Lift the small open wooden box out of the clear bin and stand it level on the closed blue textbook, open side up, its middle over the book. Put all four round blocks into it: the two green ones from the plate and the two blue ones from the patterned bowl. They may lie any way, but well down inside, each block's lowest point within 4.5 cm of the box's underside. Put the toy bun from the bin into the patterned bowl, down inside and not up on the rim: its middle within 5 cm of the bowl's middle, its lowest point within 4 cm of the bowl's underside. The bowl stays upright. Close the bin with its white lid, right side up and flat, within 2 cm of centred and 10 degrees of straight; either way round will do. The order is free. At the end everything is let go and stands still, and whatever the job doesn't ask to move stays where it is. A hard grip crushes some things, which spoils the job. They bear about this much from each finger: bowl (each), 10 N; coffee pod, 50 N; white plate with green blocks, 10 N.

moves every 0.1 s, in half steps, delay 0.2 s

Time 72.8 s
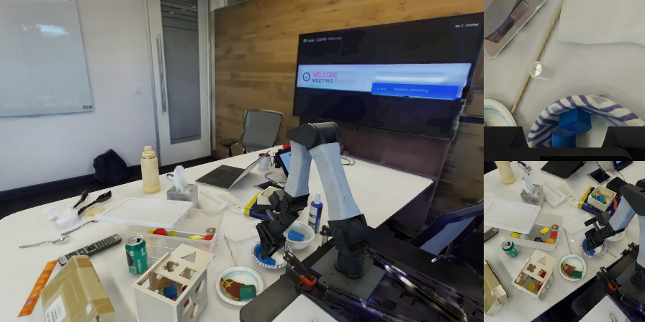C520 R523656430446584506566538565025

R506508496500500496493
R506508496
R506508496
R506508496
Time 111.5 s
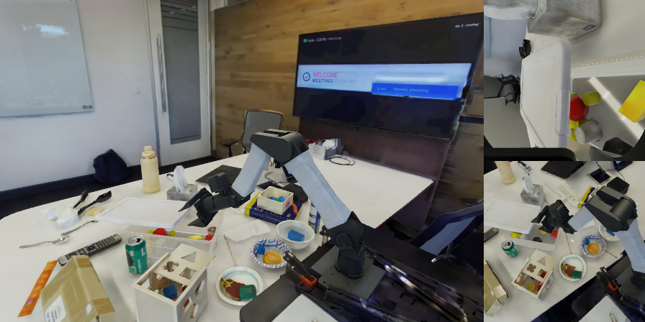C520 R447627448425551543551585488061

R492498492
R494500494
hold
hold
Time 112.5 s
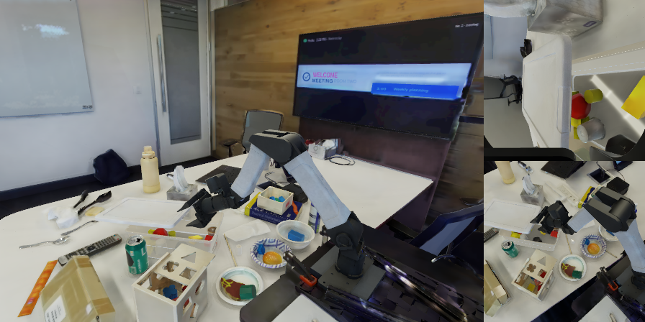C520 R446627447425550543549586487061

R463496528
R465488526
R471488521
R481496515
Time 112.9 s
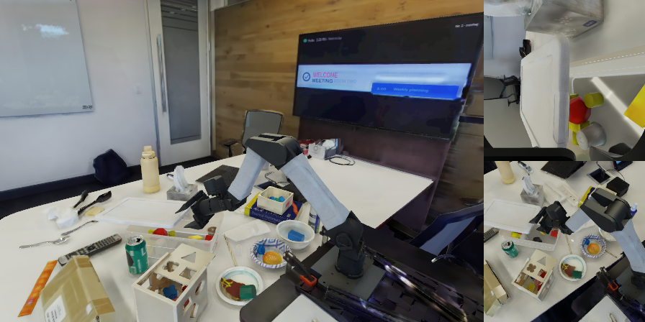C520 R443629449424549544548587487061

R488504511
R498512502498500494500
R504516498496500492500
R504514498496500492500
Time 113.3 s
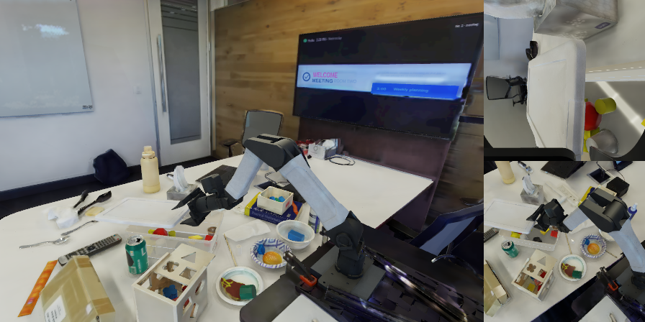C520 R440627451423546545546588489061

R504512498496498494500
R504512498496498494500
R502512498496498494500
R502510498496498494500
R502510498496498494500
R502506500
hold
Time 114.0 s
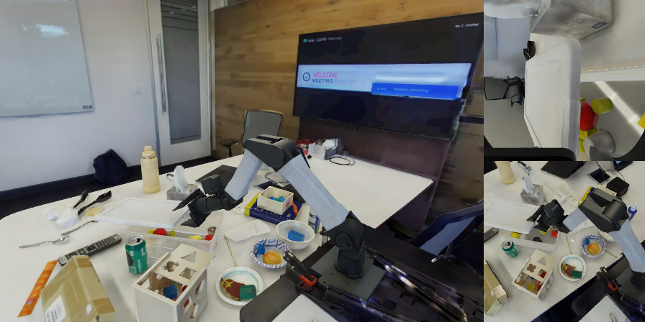C520 R440629451424548544548587488061

R496496500
R496496500
R498496500
hold
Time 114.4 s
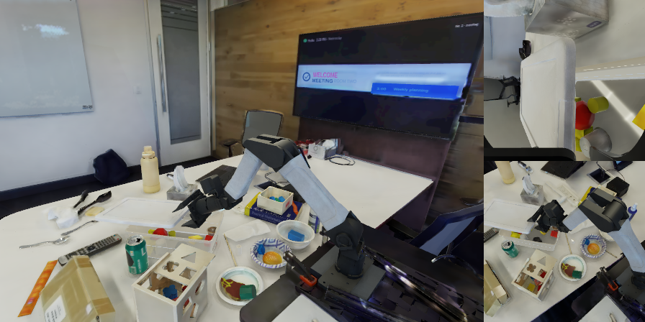C520 R440630451425550544549586487061

hold
R498498498502500500460
R500498498502500500460
R500498500502500500460
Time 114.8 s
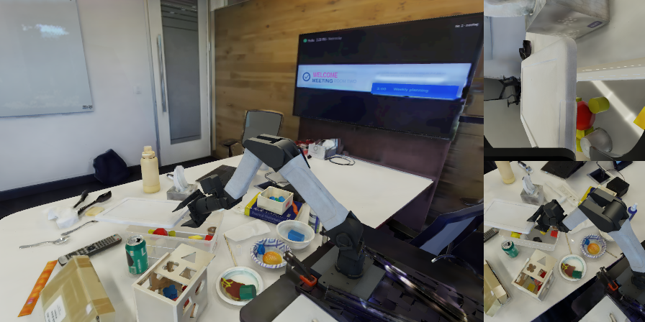C520 R440630451425550544549586487055

R500498502502500500473
R502500500502500500483
R502500500502500500483
R502500500500500500483
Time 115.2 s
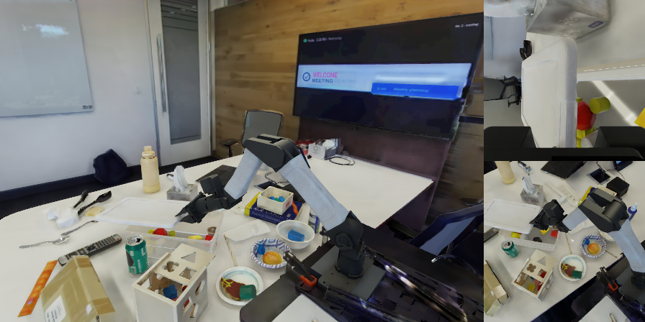C520 R440629451425549544549586487018

R500490502502500500490
R498478502502500502490
R498478502
R498480502
R498480502
R498480502
R498480502
R498480502
R498480502
R498480502
R498482500
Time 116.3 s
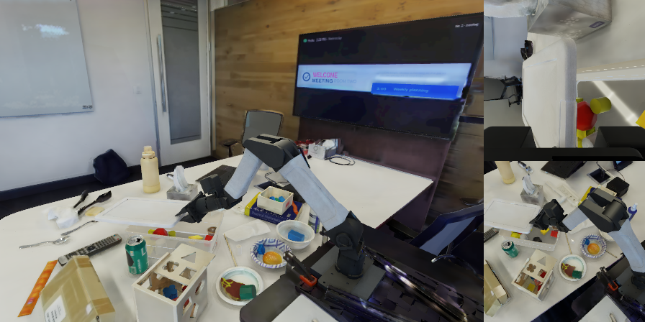C520 R440629451425549544548586487018

R500490500
hold
R504508498
R502510496
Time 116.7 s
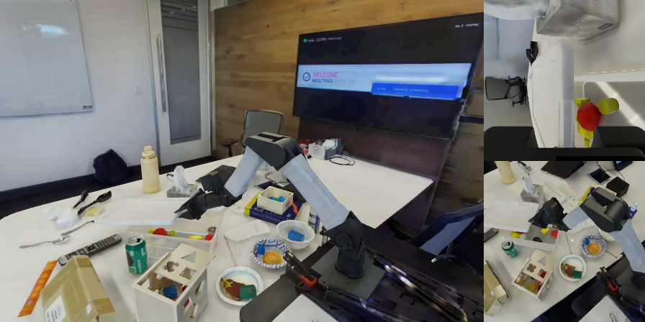C520 R439625452424547545547588488015

R502510498
R504508498
R504508498
R502508498
R502508498
R504508498
R522506501500500500490
R542502502500502504490
R562498489502500506490
R573494485502500510490
R577492482505498512490
R577490478507498514490
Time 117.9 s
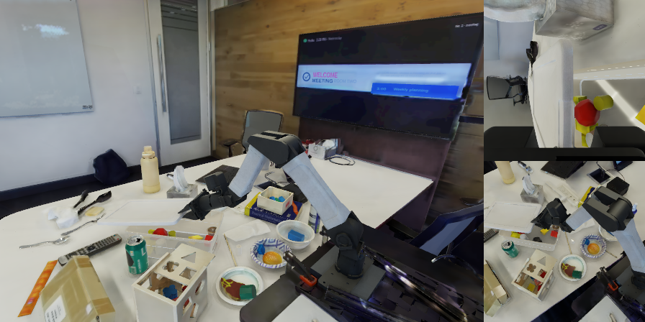C520 R445625450423546544546588487015

R577488476507496514490
R577486474507496512490
R573486475506496510490
R569486475508496508490
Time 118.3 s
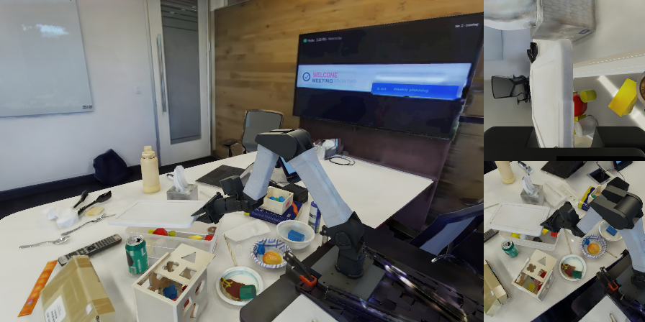C520 R458625446422544543543589487015

R561492475508496506490
R557496475508498502490
R549500478506498500490
R545502480506498498490
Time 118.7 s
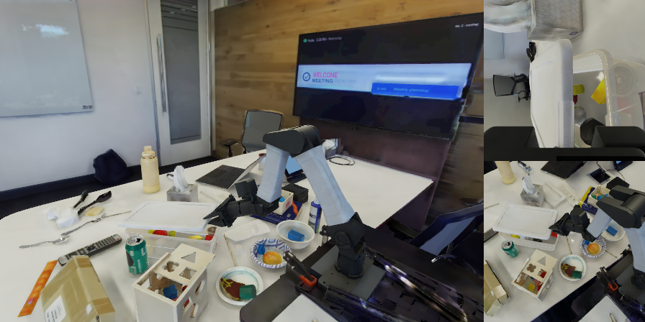C520 R469625442421544543542590487015

R535502484506498498490
R529504489506498498490
R522506491506498498490
R520506493506498498490
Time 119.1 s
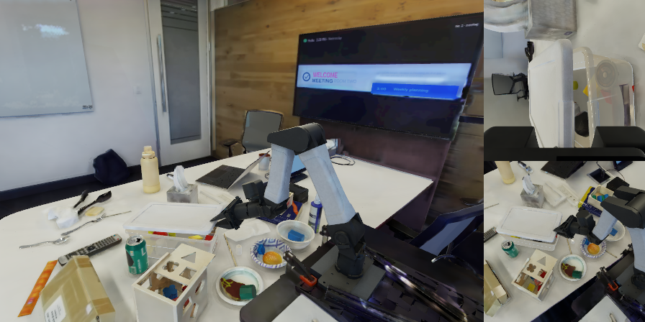C520 R475625439421544542543589487015

R514506489506498498490
R507506484506496498490
R505506486506496498490
R508504490506496498490
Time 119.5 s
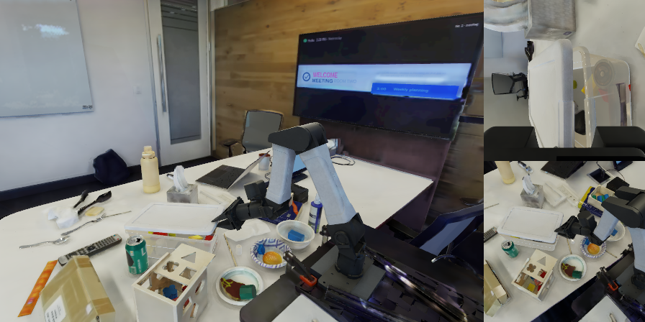C520 R476625438421544542543589487015

R508504492506498498490
R508504492504498498490
R508506492
R508506492
R506504492
R504504494
R502504496
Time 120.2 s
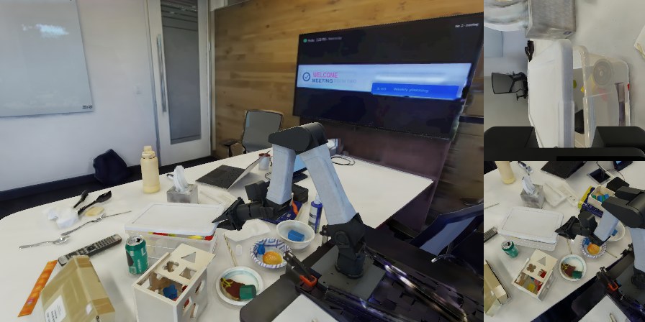C520 R476626437421544542544589488015

R500502498
R500502496
hold
hold
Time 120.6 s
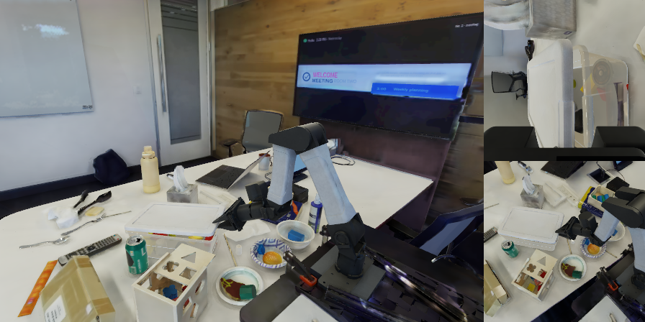C520 R477626437421544542544589490015

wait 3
R502502502500496500490
R504502504500494500490
R506502506500492500490
R506502506500492500490
R504500508498494502490
R502500506
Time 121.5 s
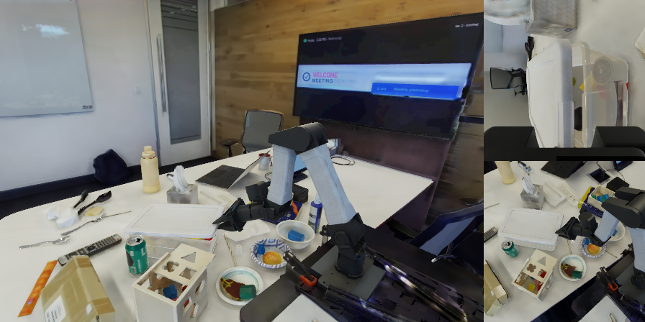C520 R477626436420544541545589492015

R500500506
R500500506
R500500506
R498500506
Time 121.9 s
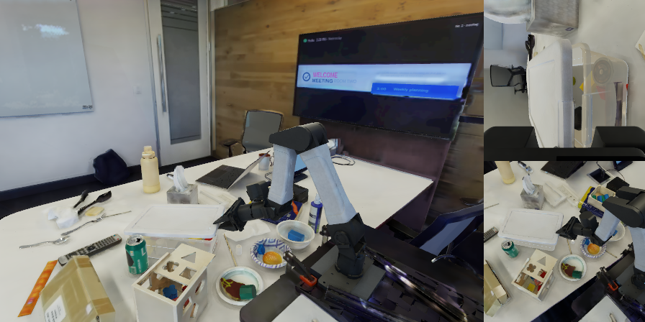C520 R477626436419544540545589493015

R496500504
R494500504
R496500502
R496500502
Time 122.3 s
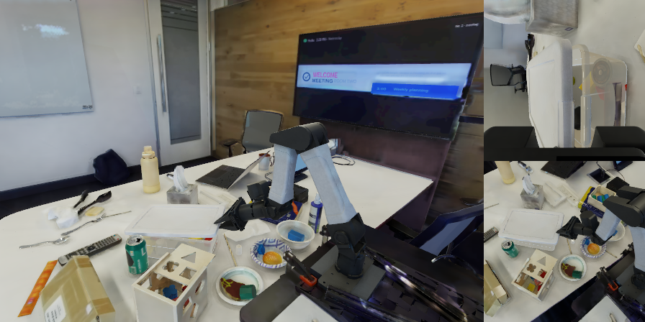C520 R478626437419544539545589493015

hold
hold
hold
hold
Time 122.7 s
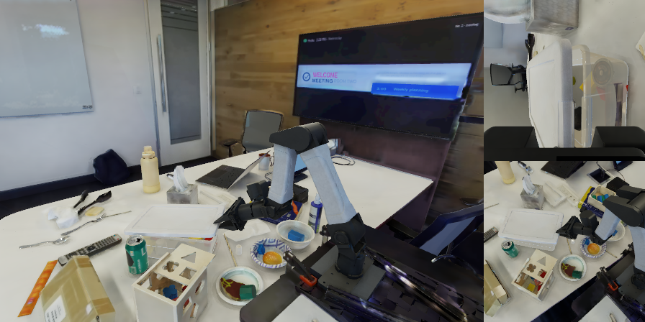C520 R478626437419544538545589493015

hold
R500498500498502502514
R500498500500502500508
R500498500500502500508
R498492502502502502495
R496488506
